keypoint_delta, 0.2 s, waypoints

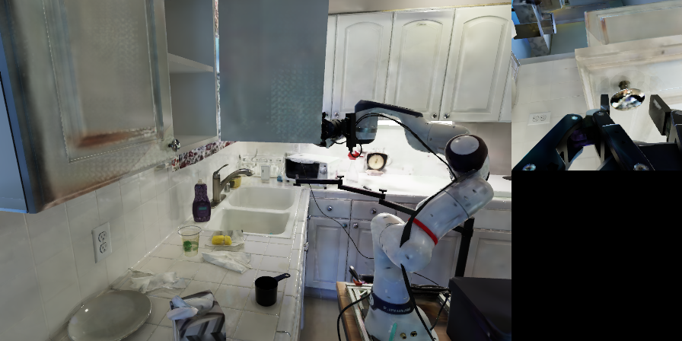R 203 104 1084, -71 -4 -70, -6 -99 12, 41. Camera 826, 0 23 97, 100 0 0

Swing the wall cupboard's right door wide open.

R500500501507519493502487497
